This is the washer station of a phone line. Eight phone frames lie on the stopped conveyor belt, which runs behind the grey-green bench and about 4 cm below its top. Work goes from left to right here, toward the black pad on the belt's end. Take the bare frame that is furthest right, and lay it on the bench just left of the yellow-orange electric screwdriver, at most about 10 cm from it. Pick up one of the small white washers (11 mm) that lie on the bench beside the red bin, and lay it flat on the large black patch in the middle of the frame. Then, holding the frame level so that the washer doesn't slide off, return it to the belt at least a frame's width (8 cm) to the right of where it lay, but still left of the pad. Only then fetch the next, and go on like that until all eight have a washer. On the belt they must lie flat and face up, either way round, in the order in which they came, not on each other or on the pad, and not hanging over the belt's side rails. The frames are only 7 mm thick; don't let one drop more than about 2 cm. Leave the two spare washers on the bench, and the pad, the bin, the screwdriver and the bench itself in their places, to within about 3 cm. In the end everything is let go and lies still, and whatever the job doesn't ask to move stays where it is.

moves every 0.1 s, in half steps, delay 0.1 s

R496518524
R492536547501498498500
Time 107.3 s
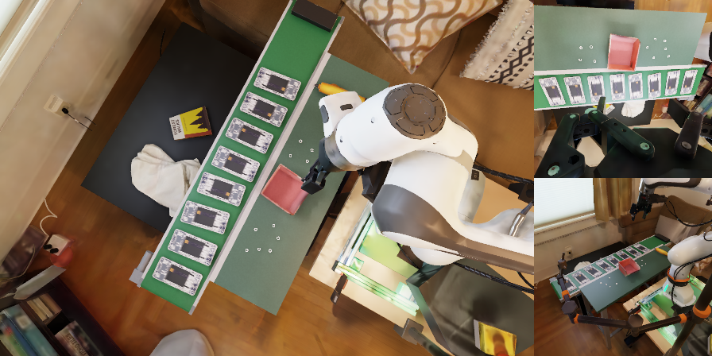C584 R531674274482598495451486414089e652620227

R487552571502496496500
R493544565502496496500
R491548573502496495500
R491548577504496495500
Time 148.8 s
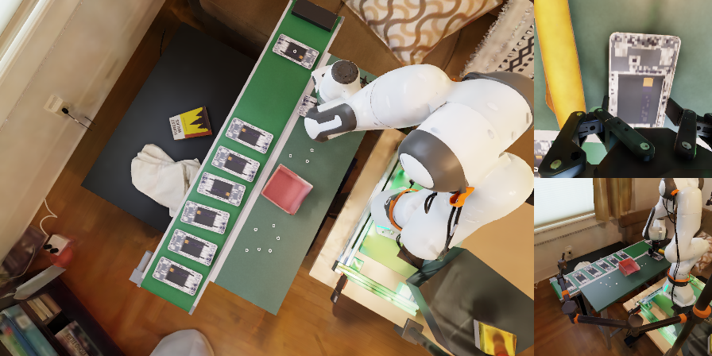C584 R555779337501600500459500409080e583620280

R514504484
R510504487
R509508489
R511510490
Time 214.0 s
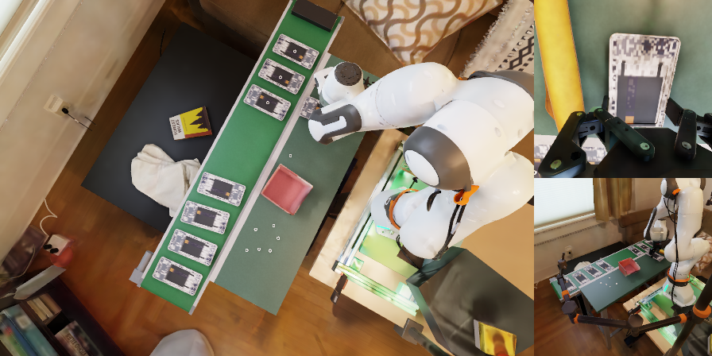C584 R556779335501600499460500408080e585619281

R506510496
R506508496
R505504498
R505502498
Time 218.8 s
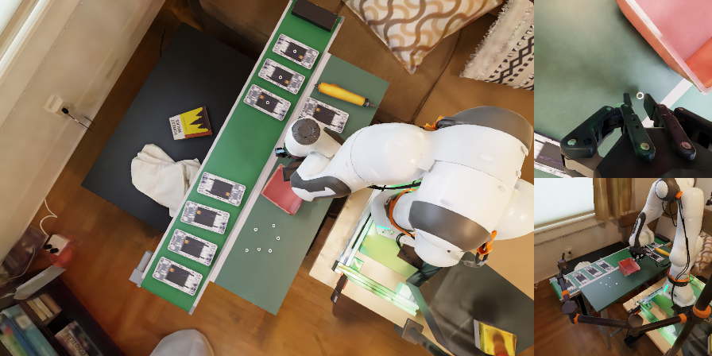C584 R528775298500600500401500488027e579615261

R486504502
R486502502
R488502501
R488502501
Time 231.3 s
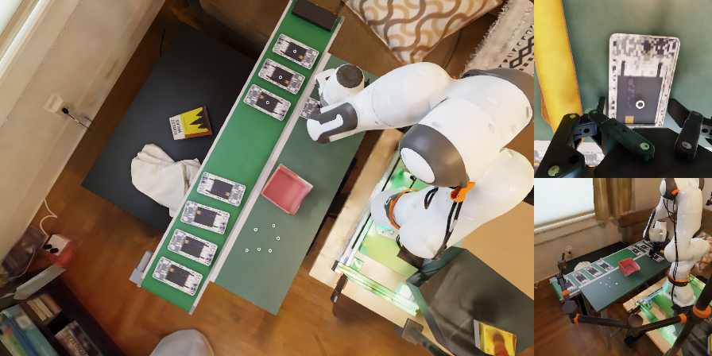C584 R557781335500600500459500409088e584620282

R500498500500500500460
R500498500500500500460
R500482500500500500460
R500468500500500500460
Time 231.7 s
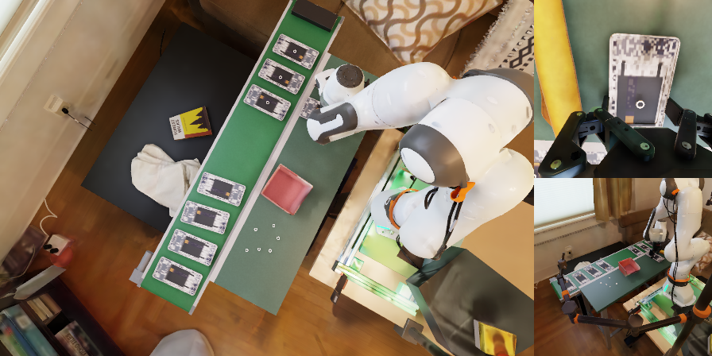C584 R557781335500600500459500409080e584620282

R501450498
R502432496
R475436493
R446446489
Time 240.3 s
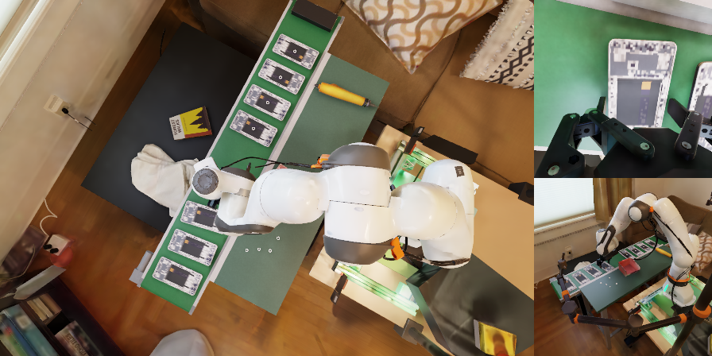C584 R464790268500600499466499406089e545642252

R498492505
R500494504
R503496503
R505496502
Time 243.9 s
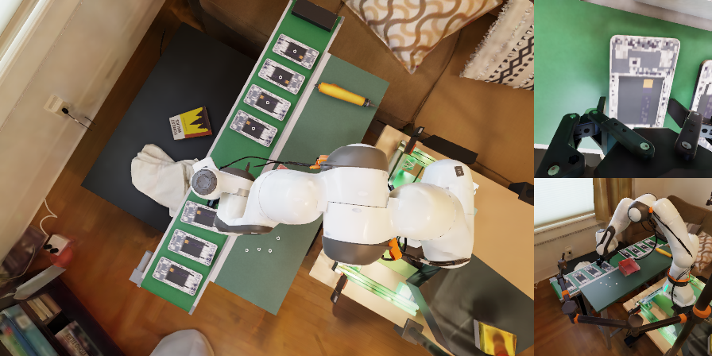C584 R463791268500600500466500406089e545643252

R498500499498500499460
R500498500498500499460
R500498500498500499460
R502484501498500499460
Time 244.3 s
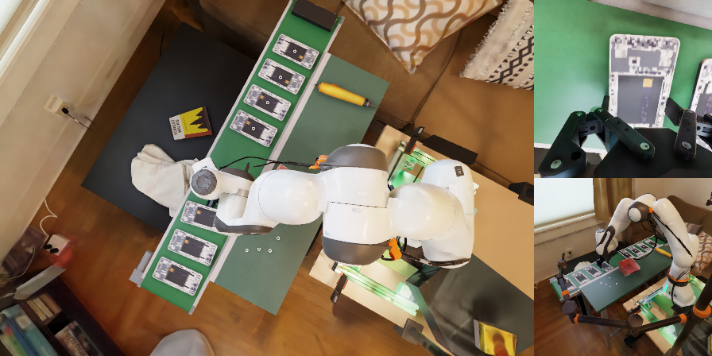C584 R463791268500600500467500406080e545643252

R502468501498500499460
R503450499
R507434499
R524434524
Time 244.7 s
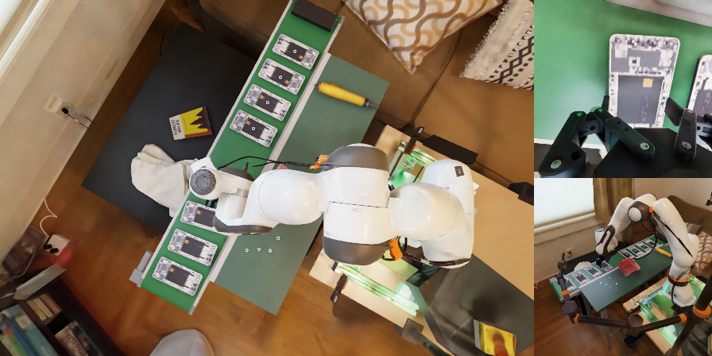C584 R462789268499600500467500406080e545642252

R542438552
R560448576
R563462568
R571468570500498496490
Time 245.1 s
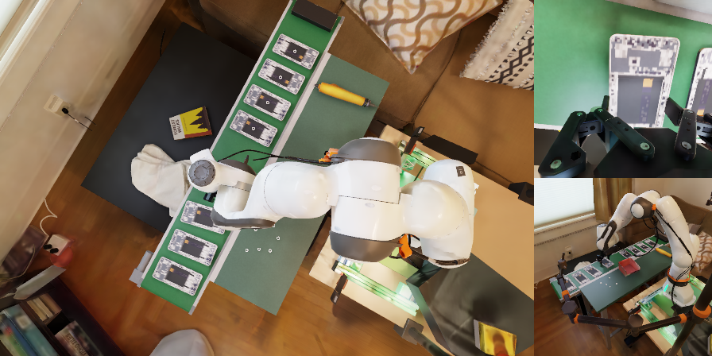C584 R462783273498600500465499406080e548639254

R573470566
R578470571
R568470559
R570470563501498498490
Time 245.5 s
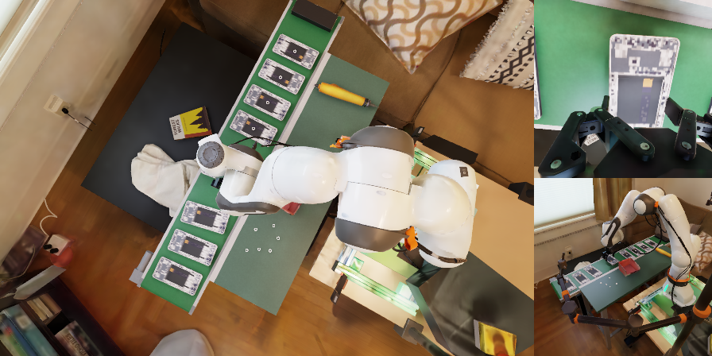C584 R470781285500600500464500407080e552636259

R575470563
R581472568
R573474557
R577474557
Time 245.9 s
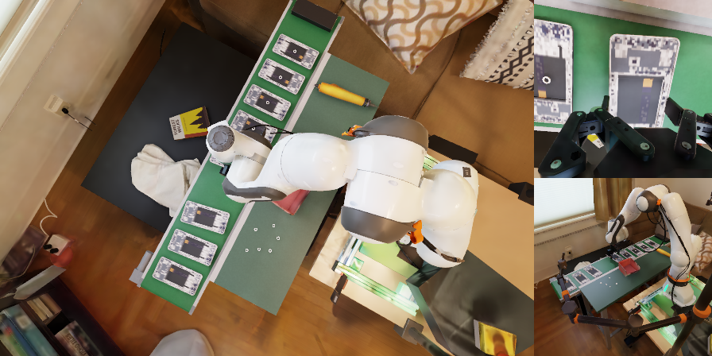C584 R477779295501600500463500407080e555633263

R580474556
R587474559501498503490
R577476548
R582476546
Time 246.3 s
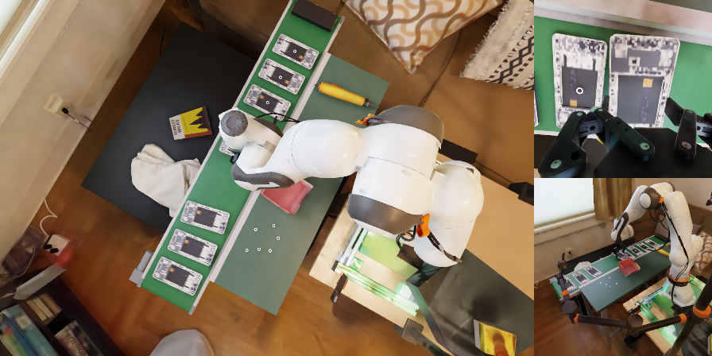C584 R485778303501600500463500407080e558630266

R586476543
R593476547
R582476537
R586476537499500502490
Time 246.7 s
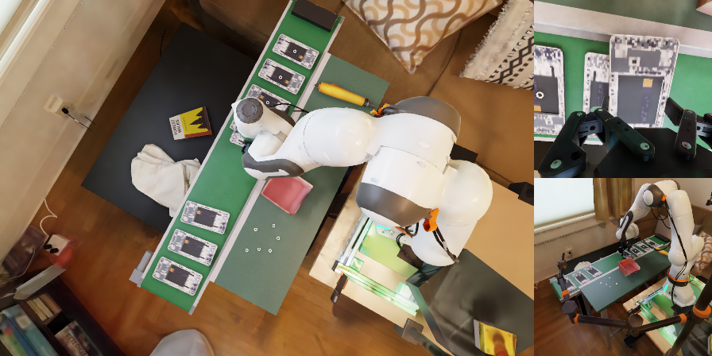C584 R496777312501600500462501407080e563628270

R590476534
R597478538
R585478530
R591478528
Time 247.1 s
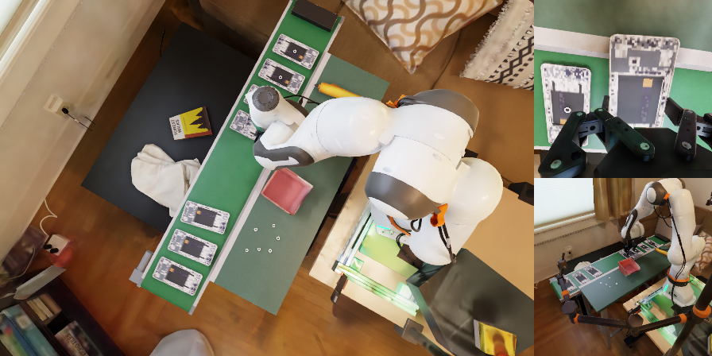C584 R506777319502600500461500408080e567625272

R594478525
R602480527
R589480521
R592480520501500503490
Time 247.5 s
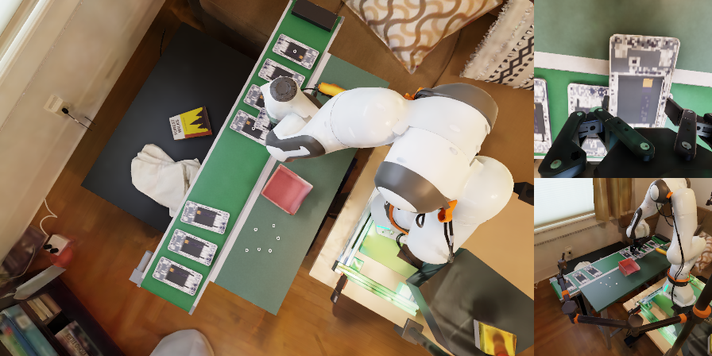C584 R517776325502600499461500408080e572623274

R595480517
R604482519
R591482513
R594484512
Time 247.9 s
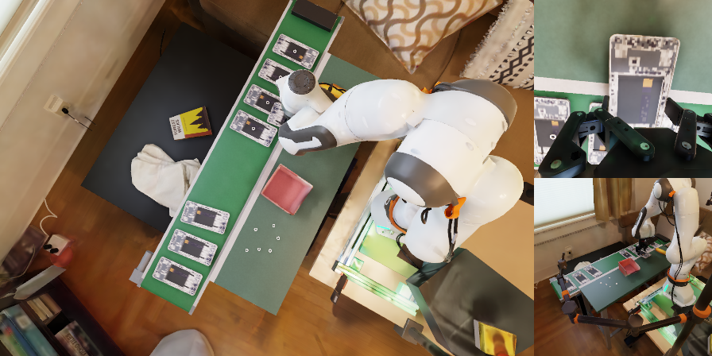C584 R529776329502600499460500408080e576621276

R596484511
R602486511
R591486508
R585492506502498505490
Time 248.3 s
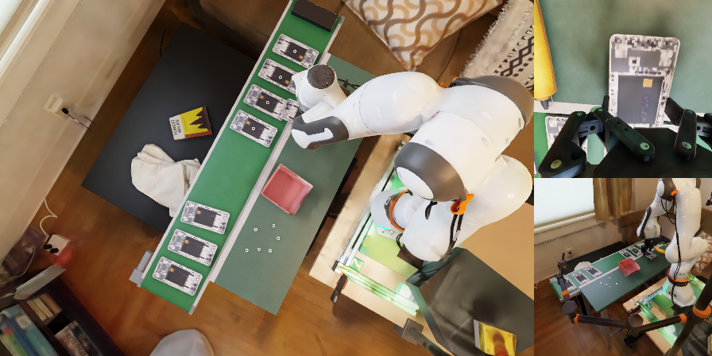C584 R541776333502600499460500408080e580620277

R574496501
R567500498
R559502496
R548500496
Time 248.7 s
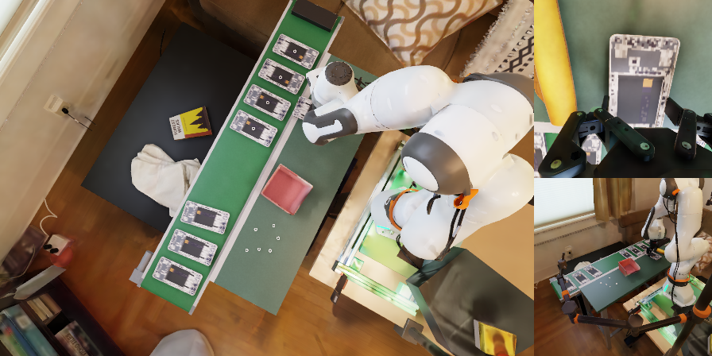C584 R551778335501600499459500409080e584619279

R540500494501498503490
R532498493
R521502492
R515508491
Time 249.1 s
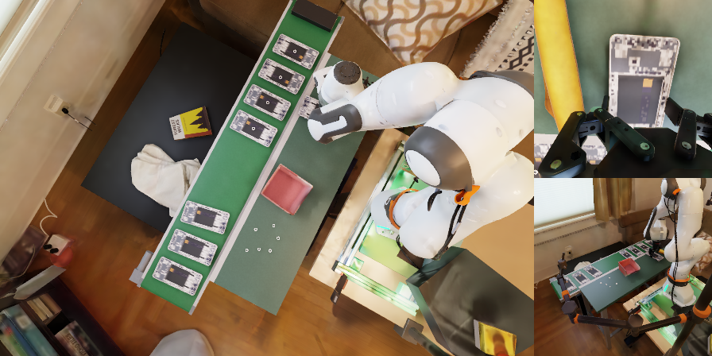C584 R556779336501600499459499409080e585619281

R511508490
R510512492
R510512492
R511510494
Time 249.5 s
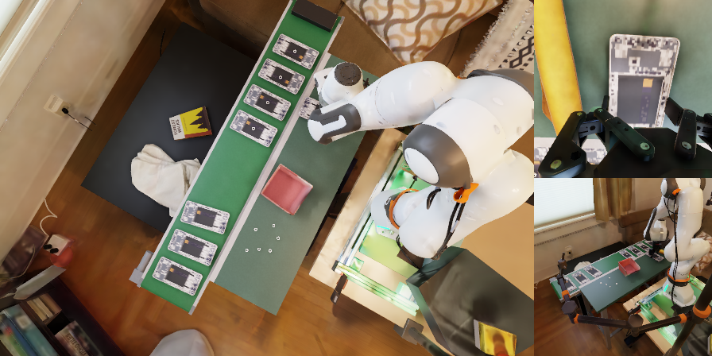C584 R556780335501600499459499409080e585620281

R511508494
R511506494
R511504494
R511504494
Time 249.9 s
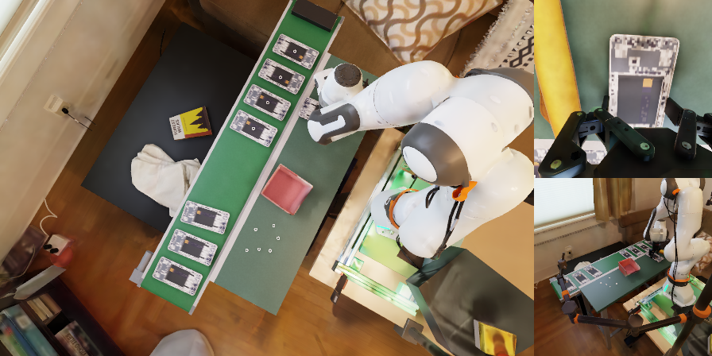C584 R556781335501600499459499409080e584620282

R511504494
R511504494
R511504494
R511504494
R511504494
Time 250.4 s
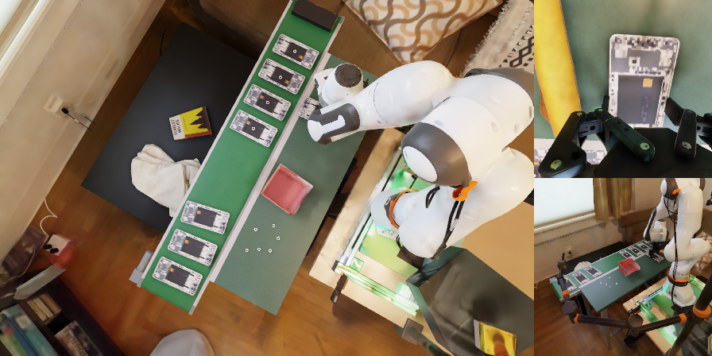C584 R556781335500600499459499409080e584620282

R504502495500498500514
R498500495500498500510
R498494495500498500510
R497486497
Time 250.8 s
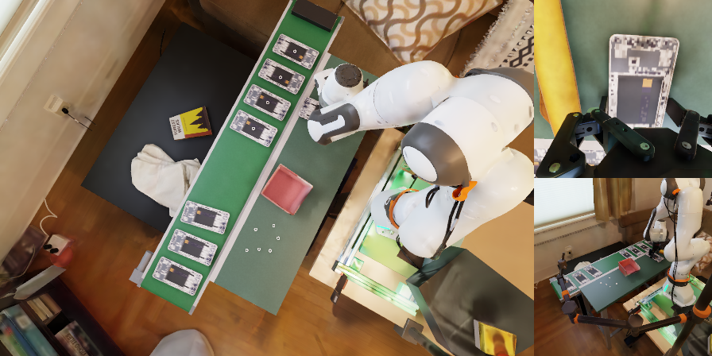C584 R556781335500600499459499409087e584620282

R497476497
R499466497
R506450496
R513436495
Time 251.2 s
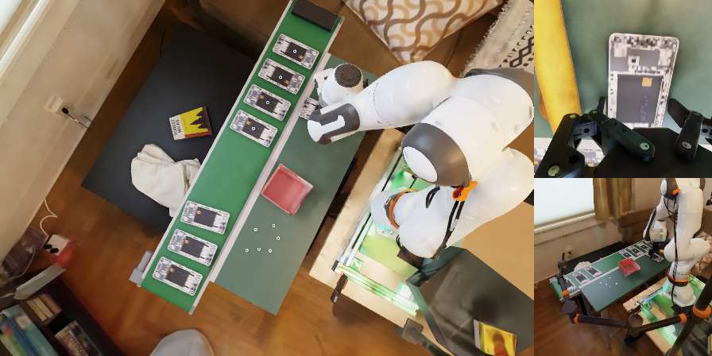C584 R555780335500600500459500409089e585620281

R506408463
R496386432
R482390404498500499460
R475402390500502500460
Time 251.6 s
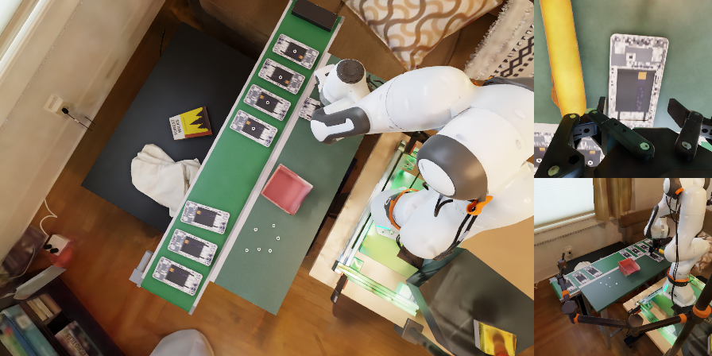C584 R555772334500600500461500408088e590615275

R478420384500502500460
R493444413500502500460
R492454415498502499463
R491458414499502497473
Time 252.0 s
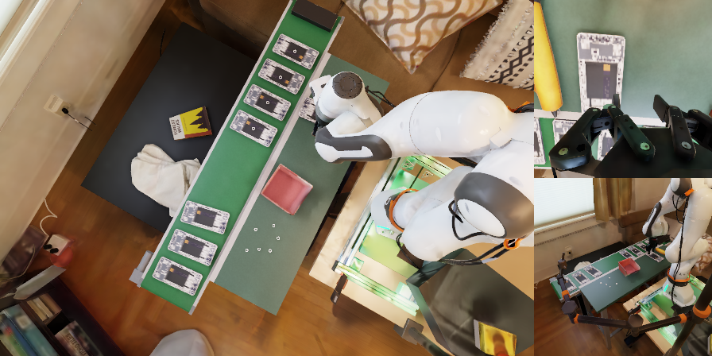C584 R549762321499600500461500408049e598610263

R482456404499502497483
R487462422499502497494
R487462417
R486464415
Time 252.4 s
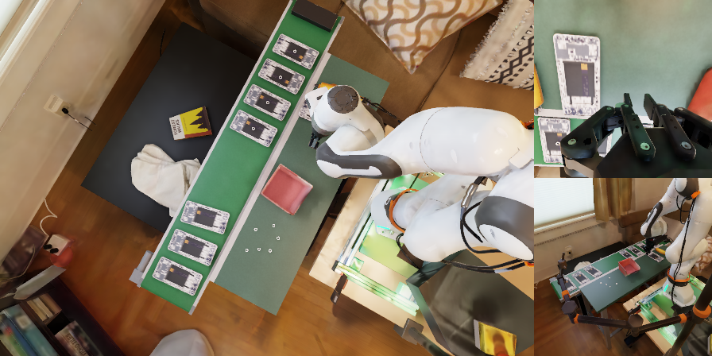C584 R546759312499600500461499408027e603608257

R482464404
R490470421
R489470418
R488470415
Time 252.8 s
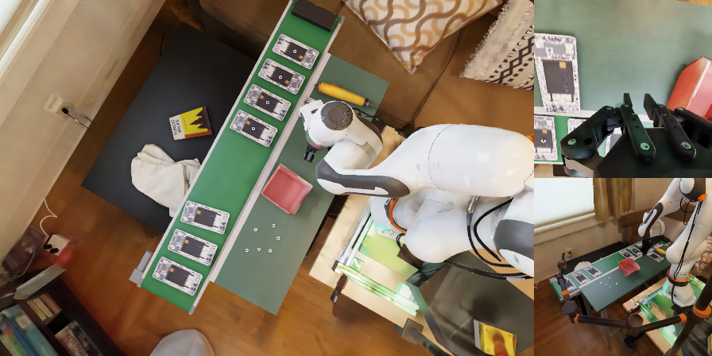C584 R542755300500600500461499408027e607607251

R482470404
R487474422
R487476417
R488478415
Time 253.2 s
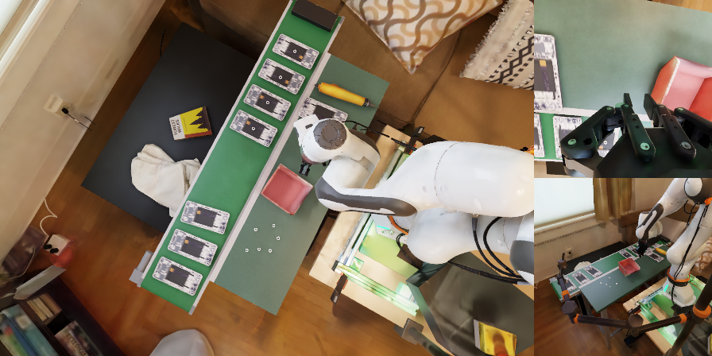C584 R537753290500600500462500408027e611607247

R482478404
R490480421
R489482418
R488484415
